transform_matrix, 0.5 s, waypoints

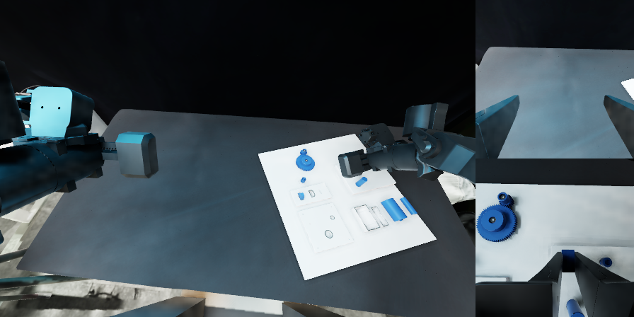R 469 -303 79, 50 16 -85, 30 -95 0, 9. L 352 243 282, 77 -2 -64, -2 -100 0, 85. Camera 159 27 541, 54 3 -84, 4 -100 0
right matrix: 0.812 0.303 0.499 0.469 0.258 -0.953 0.159 -0.303 0.523 0.000 -0.852 0.079; gripper: 0.009
left matrix: 0.635 -0.024 0.772 0.352 -0.012 -1.000 -0.021 0.243 0.772 0.004 -0.635 0.282; gripper: 0.085

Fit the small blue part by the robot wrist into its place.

right matrix: 0.816 0.290 0.501 0.396 0.241 -0.957 0.161 -0.208 0.526 -0.010 -0.850 0.064; gripper: 0.002
left matrix: 0.636 -0.023 0.772 0.352 -0.011 -1.000 -0.020 0.244 0.772 0.004 -0.636 0.282; gripper: 0.086
